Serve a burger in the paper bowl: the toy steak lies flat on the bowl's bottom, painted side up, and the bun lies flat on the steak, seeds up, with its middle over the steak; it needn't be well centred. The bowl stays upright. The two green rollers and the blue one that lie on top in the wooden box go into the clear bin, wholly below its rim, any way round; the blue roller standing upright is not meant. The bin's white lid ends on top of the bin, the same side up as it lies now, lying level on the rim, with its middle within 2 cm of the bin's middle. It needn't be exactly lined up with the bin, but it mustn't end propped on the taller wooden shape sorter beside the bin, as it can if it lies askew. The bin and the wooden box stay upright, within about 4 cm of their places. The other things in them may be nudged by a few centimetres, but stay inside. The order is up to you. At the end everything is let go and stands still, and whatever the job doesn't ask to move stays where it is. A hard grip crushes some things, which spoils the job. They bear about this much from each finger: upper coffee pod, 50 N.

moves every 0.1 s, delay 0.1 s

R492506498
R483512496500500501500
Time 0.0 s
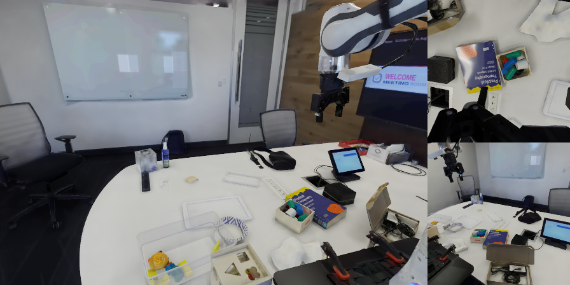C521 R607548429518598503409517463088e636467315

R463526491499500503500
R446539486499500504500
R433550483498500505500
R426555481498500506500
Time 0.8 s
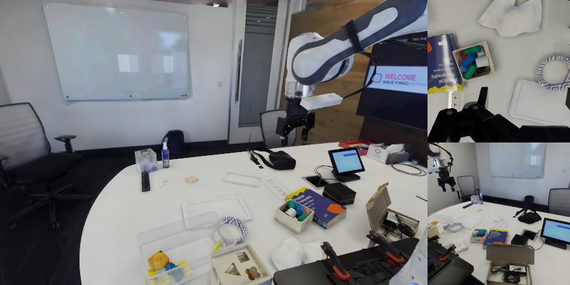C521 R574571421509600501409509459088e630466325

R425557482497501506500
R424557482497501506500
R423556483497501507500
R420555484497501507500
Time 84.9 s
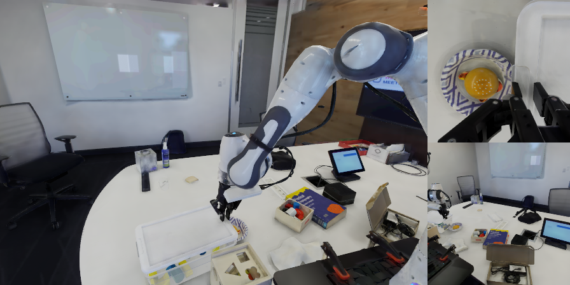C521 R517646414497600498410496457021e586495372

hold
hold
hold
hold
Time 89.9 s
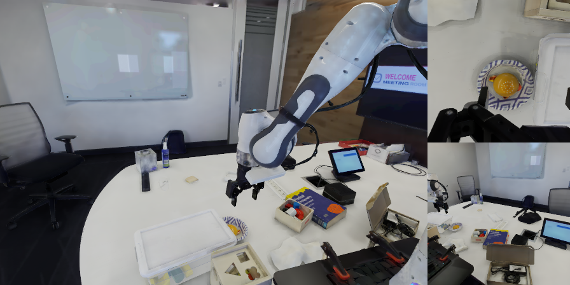C521 R534624409500600501410500456088e602478359

R498503501
R498503501
R498503501
R498503501
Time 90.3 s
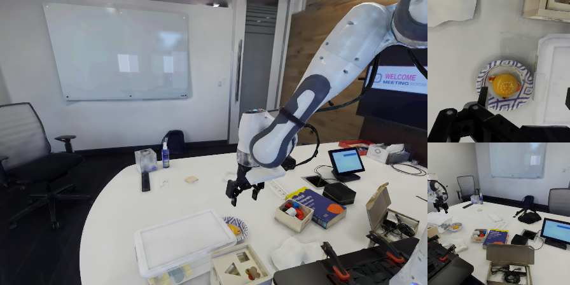C521 R534624409500600500410500456088e602478359

R498503501
R498503501
R498502501
R498501501
R498500502
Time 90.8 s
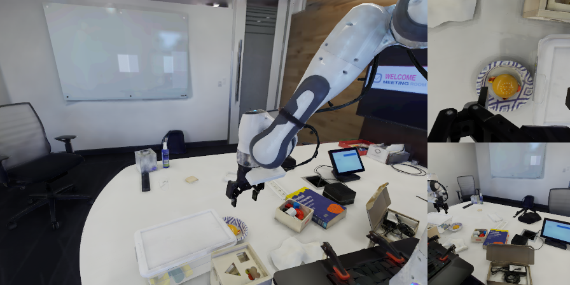C521 R534625409500600500410500456088e602478359

R498500502
R498500502
hold
hold
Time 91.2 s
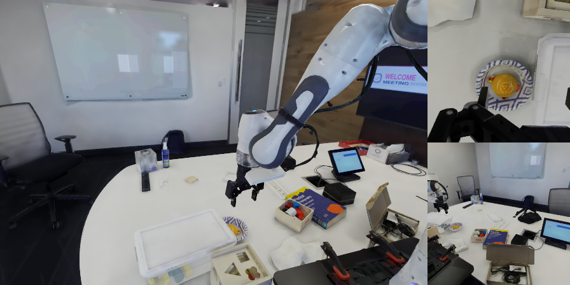C521 R533625409499600500410500456088e601478360

hold
hold
hold
hold
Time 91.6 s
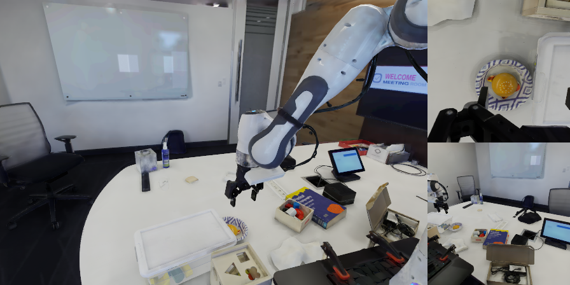C521 R533625410499600500410500456088e601478360

hold
hold
hold
hold
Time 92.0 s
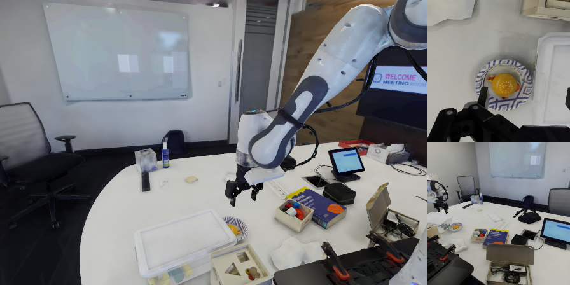C521 R533625410499600500410500456088e601478360

hold
hold
hold
hold
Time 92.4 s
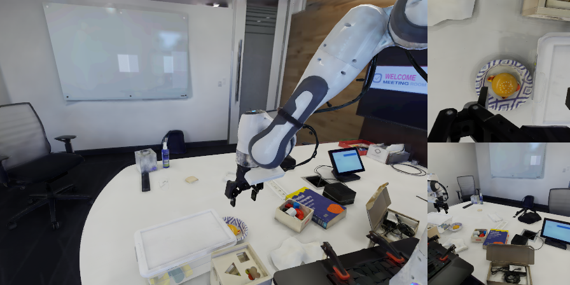C521 R533625410499600500410500456088e601478360

done
